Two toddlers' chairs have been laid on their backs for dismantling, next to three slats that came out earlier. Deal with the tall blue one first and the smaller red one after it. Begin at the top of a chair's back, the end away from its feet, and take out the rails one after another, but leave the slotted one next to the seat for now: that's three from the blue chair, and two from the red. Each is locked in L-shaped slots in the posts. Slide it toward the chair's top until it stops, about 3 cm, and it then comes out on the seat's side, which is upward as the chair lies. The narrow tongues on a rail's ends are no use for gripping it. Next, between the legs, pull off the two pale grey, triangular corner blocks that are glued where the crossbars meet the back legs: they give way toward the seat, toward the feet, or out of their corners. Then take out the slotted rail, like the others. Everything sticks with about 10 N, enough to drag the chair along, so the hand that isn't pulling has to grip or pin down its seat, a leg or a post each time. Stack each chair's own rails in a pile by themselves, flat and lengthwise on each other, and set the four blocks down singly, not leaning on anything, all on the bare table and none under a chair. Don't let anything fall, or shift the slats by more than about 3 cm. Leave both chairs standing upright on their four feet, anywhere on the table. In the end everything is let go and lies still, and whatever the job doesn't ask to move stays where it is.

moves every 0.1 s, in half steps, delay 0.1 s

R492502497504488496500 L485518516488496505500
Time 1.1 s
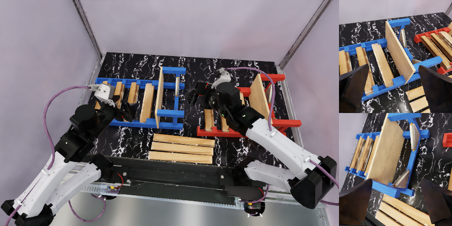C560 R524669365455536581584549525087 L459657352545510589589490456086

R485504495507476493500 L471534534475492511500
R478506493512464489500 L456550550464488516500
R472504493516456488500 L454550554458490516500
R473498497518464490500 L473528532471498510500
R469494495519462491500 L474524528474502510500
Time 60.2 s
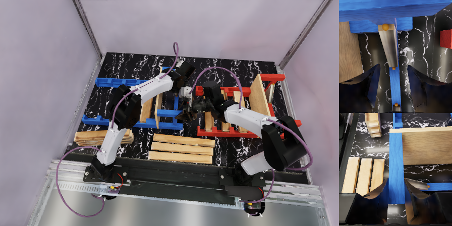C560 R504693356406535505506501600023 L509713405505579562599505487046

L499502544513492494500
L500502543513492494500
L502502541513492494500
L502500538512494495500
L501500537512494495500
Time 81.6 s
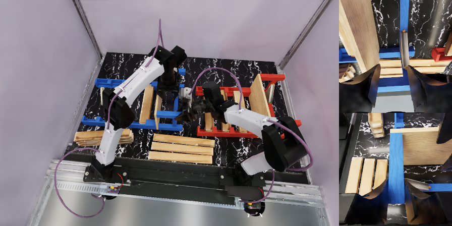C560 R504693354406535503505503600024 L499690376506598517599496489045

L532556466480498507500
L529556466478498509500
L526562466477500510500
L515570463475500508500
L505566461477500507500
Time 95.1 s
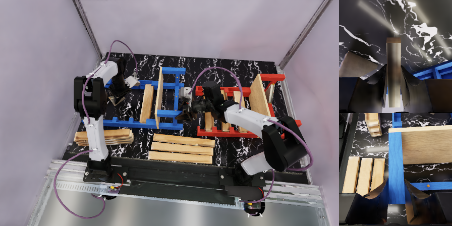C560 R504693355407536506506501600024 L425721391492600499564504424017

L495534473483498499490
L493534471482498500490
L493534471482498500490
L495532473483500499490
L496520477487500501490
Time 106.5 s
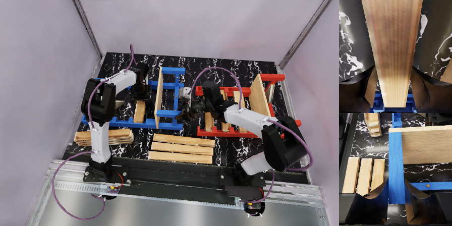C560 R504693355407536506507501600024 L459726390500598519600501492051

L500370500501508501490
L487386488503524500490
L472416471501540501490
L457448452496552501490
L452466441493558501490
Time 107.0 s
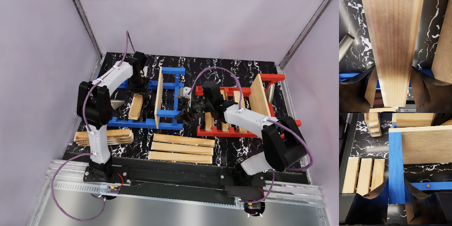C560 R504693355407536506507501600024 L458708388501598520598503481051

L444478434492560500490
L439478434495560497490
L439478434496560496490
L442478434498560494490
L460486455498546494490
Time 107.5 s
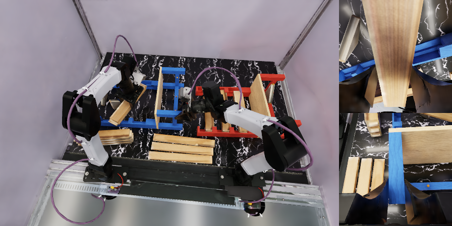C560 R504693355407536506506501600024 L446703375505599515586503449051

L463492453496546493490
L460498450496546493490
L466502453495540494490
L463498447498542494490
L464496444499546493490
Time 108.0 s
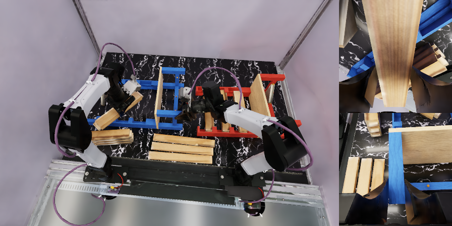C560 R504693355407536506506501600024 L437701364509599512570502429051

L470502452496540493490
L465502448496542493490
L464504444496546493490
L472508450496540493490
L468506443496544493490
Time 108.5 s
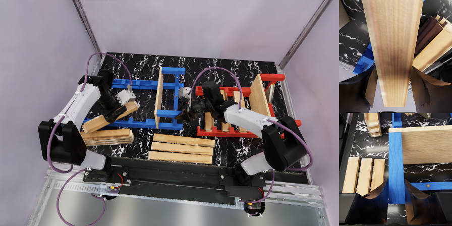C560 R504693355407536506506501600024 L428700353511599510551503414051

L468504440496550493490
L479508452495540491490
L478508448495544491490
L482508452495546491490
L485510459495540491490
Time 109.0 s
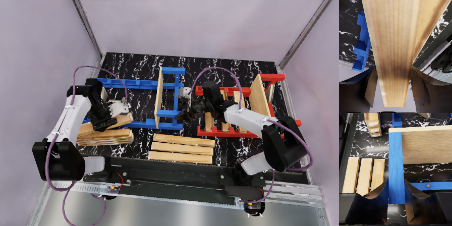C560 R504693355407536506506501600024 L421700343513599508529504404051

L491508465493540493490
L497508473495542491490
L501522480492532491490
L505530485492520491490
L509532492494510490490
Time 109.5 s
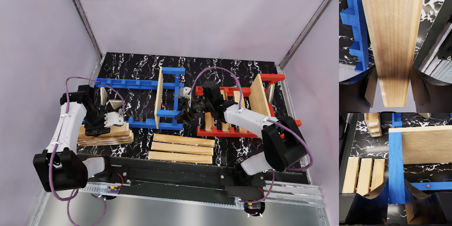C560 R504693355407536506506501600024 L417701338514599505507504400051

L510530499495504491490
L508526506499502490490
L508524509500500492490
L509524508500498492490
L509524508500498492490
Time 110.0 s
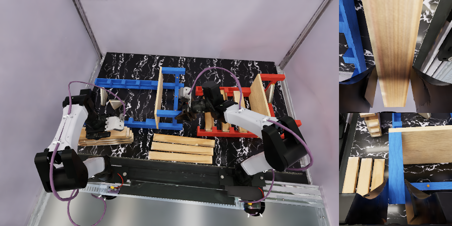C560 R504693355407536506506501600024 L417706336514599502503501400051

L509518508500498492490
L509512508498498491490
L509506508498498491490
L508506506498498491490
L508506506498498491490
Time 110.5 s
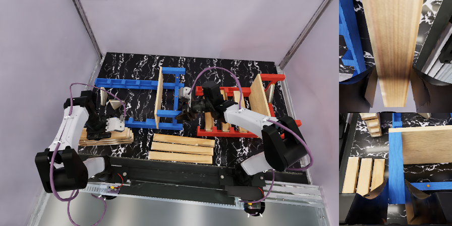C560 R504693355407536506506501600024 L417708336514599502503502400051

L508506506498498491490
L508506506498496491490
L507504505498498494490
L504500504
L503498503
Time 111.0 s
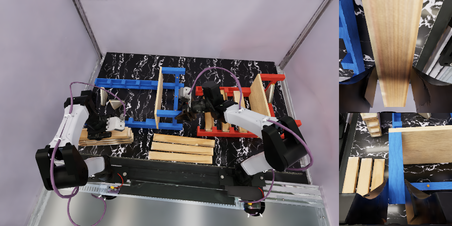C560 R504693355407536506506501600024 L418709337517598501504500400051

L500496503
L499496501
L499496501
L499496501
L499496501
L499496501
L499496501
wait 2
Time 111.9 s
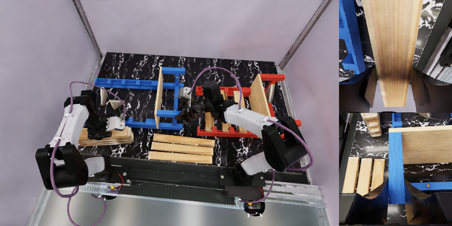C560 R504693355407536506506501600024 L418709337518598501504501400051

hold
hold
R501502499499500499533 L499500499500500500524
R501502499499500499533 L500500497500500500524
R500500497500500500531 L499500499500500500522
R485466519521496511500
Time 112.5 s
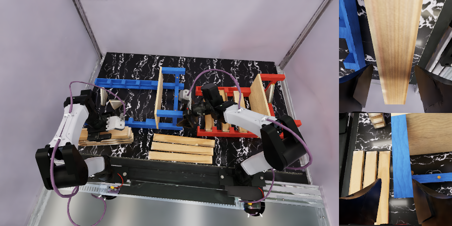C560 R507700351410543502509514599054 L418708338518598502504501400072

R475440535533496519500 L500502497
R475438538536496519500 L502502496
R474438537536496519500 L502502496
R489400536533496519500 L503468497500496500500
R507366532532496517500 L504432499500492500500
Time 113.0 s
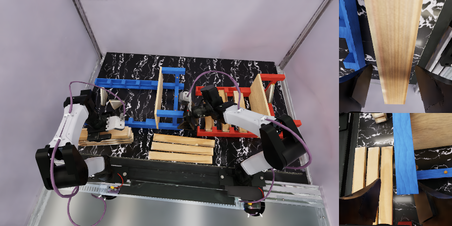C560 R507701351410544502509515599055 L418708337518598502504501400073

R518378532518510508507 L519424515500476500500
R524418524503522497507 L537436526499462499500
R529478514485530486515 L555462532493452498500
R536512522474540480511 L564476539492446497500
R530512527480536483508 L550482536493450498500
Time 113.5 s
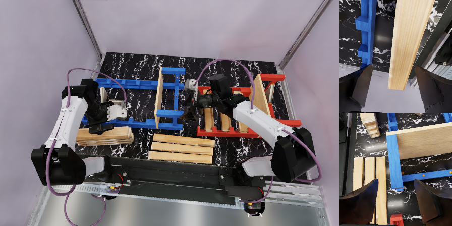C560 R511684355410542513517507598068 L423696343518598506518503402073

R531504534484536485509 L551482543499450499500
R533498540488538487509 L552480553501448501500
R534494542492536488507 L555482556504454502500
R536498543491538487500 L560482562504454502495
R536500543491538487500 L560482564506450500495
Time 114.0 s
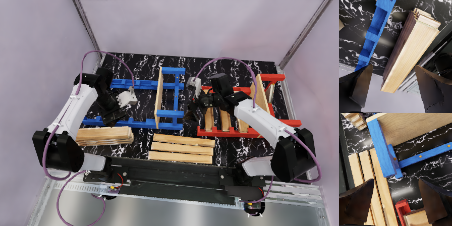C560 R517687358419554523537517591080 L434692349517598507542499409073

R533498543492536488500 L557482564506454500500
R536504546491538487500 L564484569508452500500
R537512547488540487500 L565484568508452500500
R536516546489538488500 L563486565508454500500
R537522547488540487500 L567486569508454500493
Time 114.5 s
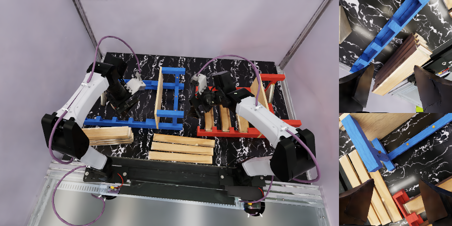C560 R524689362430564533555519581080 L445688359515598511562499422069

R537524547490540485500 L568488568508452500493
R531520547491538487500 L564488563508456500495
R534520550491540487500 L567490561508454500500
R537524550491542487500 L569492559507452499500
R534520547494538487500 L562492555508456500500
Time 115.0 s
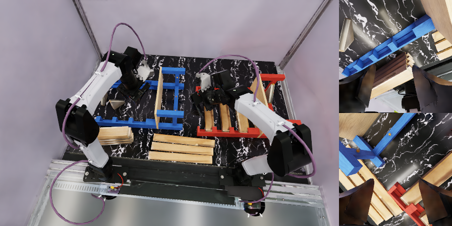C560 R530694366444573538572521566080 L458685370513598517579500439063

R535524549492540485500 L565498555508454500500
R538526549492542485500 L566500553507452502500
R533522549494538487500 L558500550507456502500
R537528547492542485500 L563504553508454500500
R540530548494544484500 L565510552508452500500
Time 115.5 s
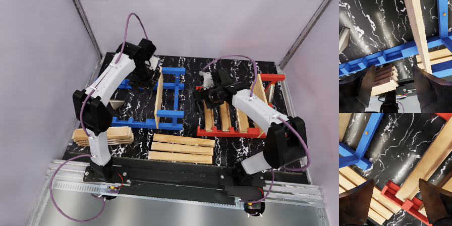C560 R536699370459581541585518549080 L470683380510597522592500460063

R534524545497540487500 L555508547510458502500
R537528545495542486500 L558514547510458502500
R537528545495542486500 L550516541508458503500
R531524544497540487500 L544512541510462502500
R532528542497540484500 L530512527508474503500
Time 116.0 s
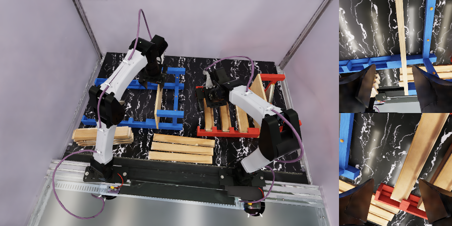C560 R542705374475588541595513529080 L481684388505596527599499483063

R529526539497540484500 L513510512505484506500
R528526537497538484500 L504506507505490506500
R522520534499532487500 L506504510507494505500
R517518528502526490500 L508506512507496505500
R513516526503522492500 L508506512507498505500
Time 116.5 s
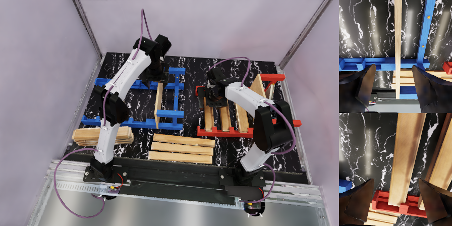C560 R546710376489592538599507511080 L483685389502596527600500491063

R510516526503520492500 L508506512505500503500
R510520526503518492500 L506504510
R510522526503518492500 L504500510
R508518527505516493500 L502498509
R507514526506514495500 L502498506
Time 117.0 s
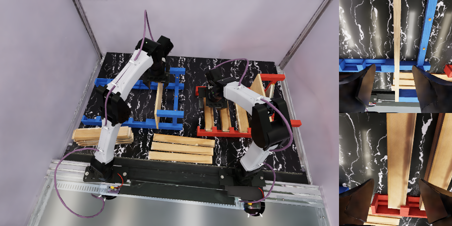C560 R548713377495593536600504503080 L484686390500596528600502492063

R505508527506510495500 L503498503
R505504527509508495500
R504504526509508495500
R504502526507508496500
R501502526507506496500
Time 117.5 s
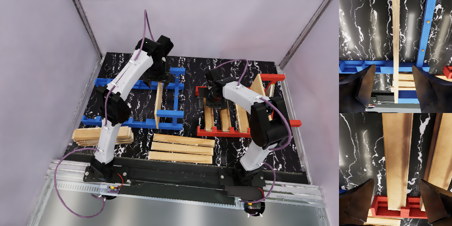C560 R549714377497593536600503500080 L484686391501596530600502492063

R500502524509506498500
R500500521507504499500
R498498515507502499500
R498498510
R497498505
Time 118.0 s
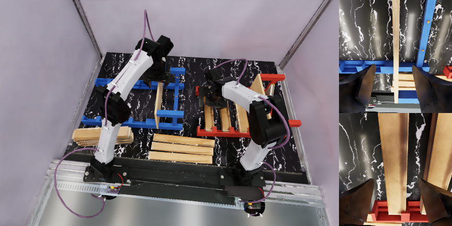C560 R549715380500592538600501497080 L484686391501596530600502492063

hold
hold
hold
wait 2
L499520499
L501540499
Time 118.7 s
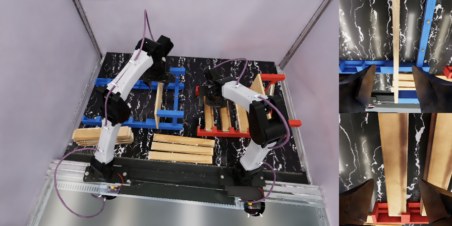C560 R549715380500592539600501497080 L484686391501595530600502492063

L501564499
L504568502504500496500
L509560508510500491500
L512554511512500489500
L515540516513500488500
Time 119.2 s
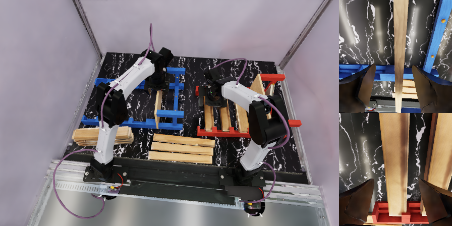C560 R549715380500592539600501497080 L483702389497597524600505492063

L515532516512500489500
L511514512510500491460
L508498506509500492460
L501490504507500496460
L499492499504500499475
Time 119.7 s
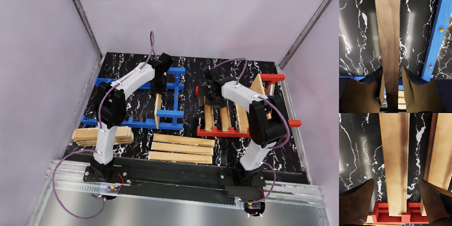C560 R549715380500592539600501497080 L485708391501596529600501492022

L496492498503500500479
L496492496503500500491
L497492497501500499491
L497492497501500499491
L496466504507500499491
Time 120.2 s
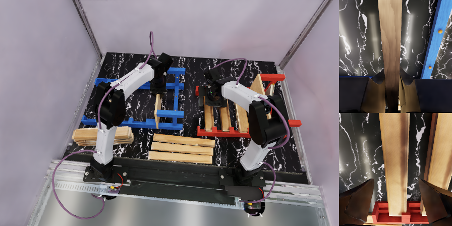C560 R549715380500592539600501497080 L485708391502595530600500492009

L495440512513500499491
L493412517518500500491
L492384521523500499491
L493366519529502509491
L497356521536504516491
L501354523545508527491
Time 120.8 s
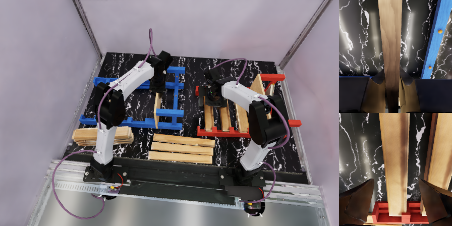C560 R549715380500592539600501497080 L485703390501596529600501492009

L499362520549510537491
L489368521550510547491
L476372524551510554491
L462376536553510560491
L452380543554510564491
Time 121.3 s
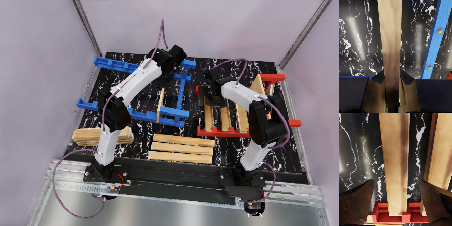C560 R549715380500592539600501497080 L492687388494589544597515483009

L439378549557510567491
L433370554560512570491
L423362563561512574491
L427374559556506563491
L421368568558504566491
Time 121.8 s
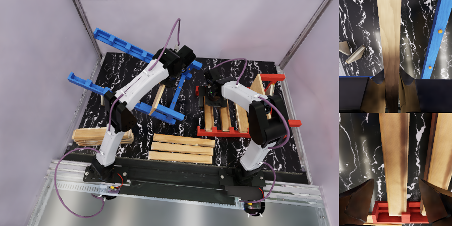C560 R549715380500592539600501497080 L491678390483580558588539474010

L429384558553498554491
L422378572556496560491
L430384565554492551491
L420376579559492560491
L427384568556490554491
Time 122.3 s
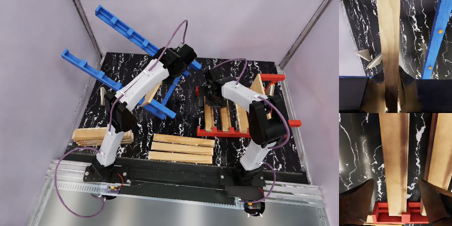C560 R549715380500592539600501497080 L487674394476572565578554469010

L413382586560488562491
L415386573556484554491
L417380560554480546491
L422364545555478534491
L430360536556476530491
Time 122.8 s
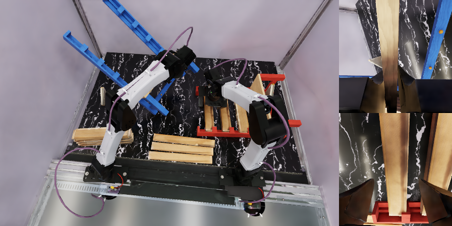C560 R549715380500592539600501497080 L484676401472566570568565466010

L436364530555476529491
L435366529554476527491
L435370526552476529491
L418368546556476542491
L420378539552474537491
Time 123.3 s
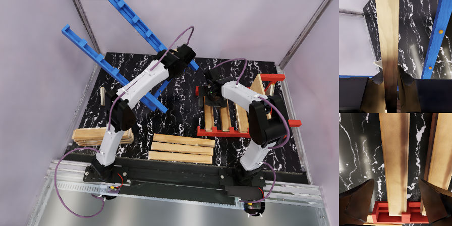C560 R549715380500592539600501497080 L484673404471561574565569469010

L422392532546474537491
L411416539544470544491
L409438551539472553491
L411458563538474557491
L414462569536476556491
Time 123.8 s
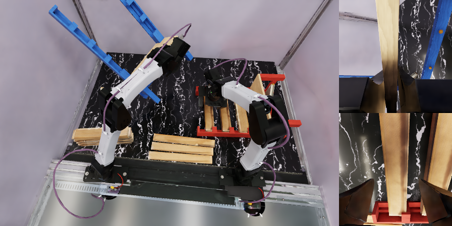C560 R549715380500592539600501497080 L476664413464545582556581481010

L424460565538478549491
L433450557542480541491
L443440550545482532491
L448432547549484526491
L451436544551486521491
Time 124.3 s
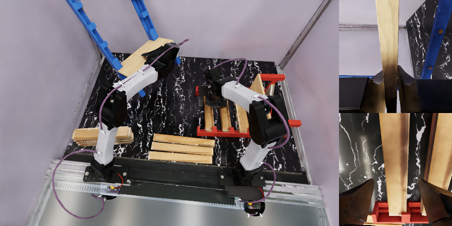C560 R549715380500592539600501497080 L466671428457528586529594484010

L453446544553488517491
L458462540551490516491
L468478542550496514491
L481502541545502514491
L493524541540508515491
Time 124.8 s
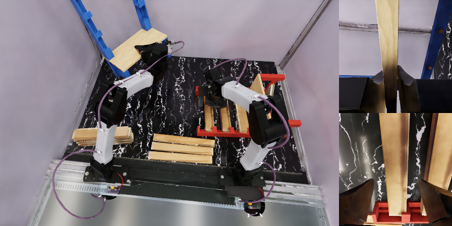C560 R549715380500592539600501497080 L457665436452504587513599502010

L506542537533514516491
L519548534530520516491
L528560529525524510491
L534566526524526503491
L537572526517528501491
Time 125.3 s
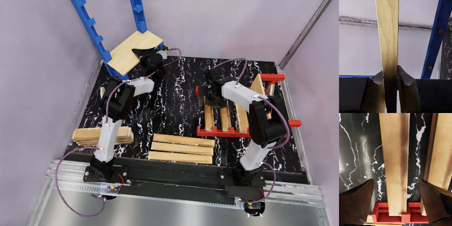C560 R549715380500592539600501497080 L452674439447493584500600509010

L535578528511528501491
L535560525510528499491
L534562523504528502491
L533560522501528501491
L533560522499528501491
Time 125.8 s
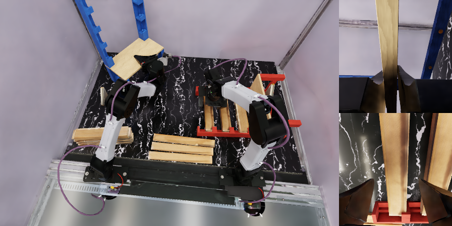C560 R549715380500592539600501497081 L453685439447494584498600506010

L533554522500528500491
L531560523500528500491
L531562523499528499491
L533560522500528497491
L533560522500528497491
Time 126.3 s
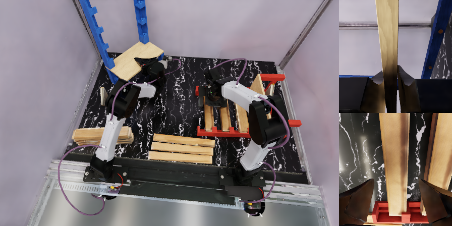C560 R549715380500592539600501497081 L453689439447497585495600501010

L531556523502528496491
L533554522503528495491
L531554520503528495491
L530550519505526493491
L527544519506526492491
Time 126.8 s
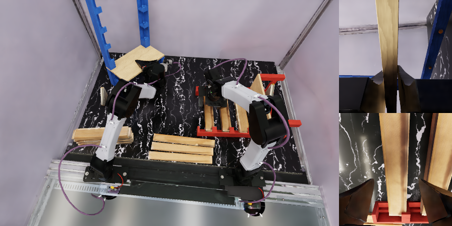C560 R549715380500592539600501497081 L453693439448500586492600495010

L527538519508524491491
L527536519509524489491
L527536519509524489491
L527536519509524489491
L526532517509524492491
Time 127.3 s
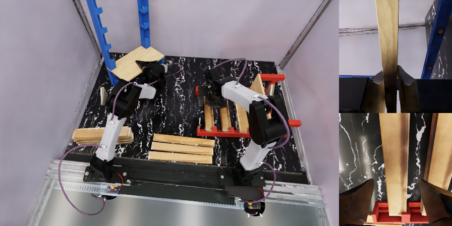C560 R549715380500592539600501497081 L453694440449500586492600495010

L527528516507522493491
L527522516503520497491
L529516517499520501491
L526510517496518504491
L523508514496516504491
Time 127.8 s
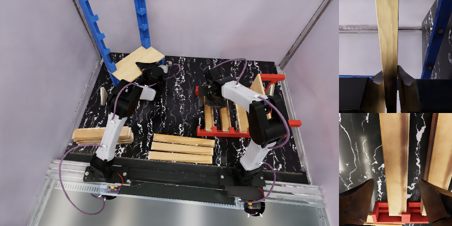C560 R549715380500592539600501497081 L453697440451498587498600501010

L518508511496512504491
L517508507496510504491
L511510503496506504491
L508510500496504504491
L507508499496502504491
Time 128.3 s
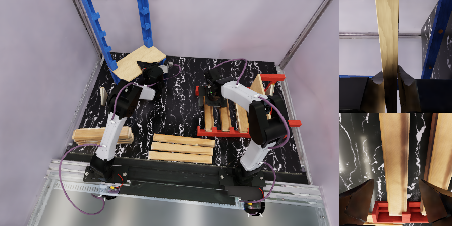C560 R549715380500592539600501497081 L455697442456498590498600501010

L506510498496500504491
L506510498496500504491
L506508498496500504491
L506508498496500504491
L506508498496500504491
L504508499496500504491
L504508499
L504508499
L504508499
L504508499
L504508499
L504508499
L504508499
L504508499
L501508499
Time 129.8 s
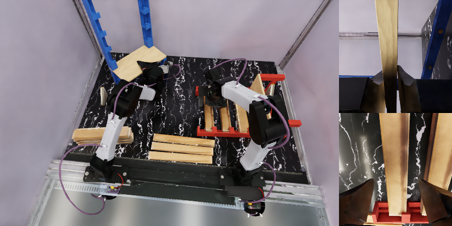C560 R549715380500592539600501497081 L455697442456498590497600501010

L501508499
L501508499496500501540
L501508499496500501540
L499508499499500499540
L472508498502490490510
L449508500505484488506
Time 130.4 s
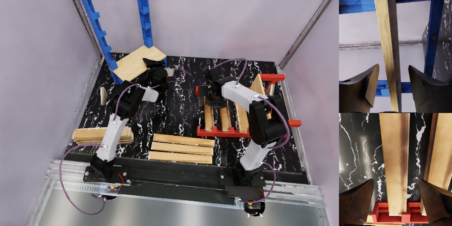C560 R549715380500592539600501497081 L463697442465498594490599498052

L445508501504482486500
L453506499505484488500
L475506496503490489500
L496502496503496492500
L531502478
